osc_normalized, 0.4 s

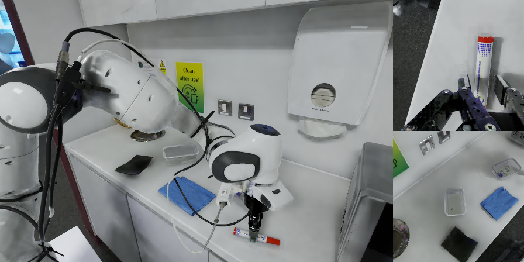R 482 -355 25, -2 -1 -100, 91 41 -3, 37. Camera 58 -550 574, 65 64 -42, 69 -73 -4

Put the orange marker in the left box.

[0.002, -0.002, -0.008, 0.011, 0.000, -0.007, 1.00]
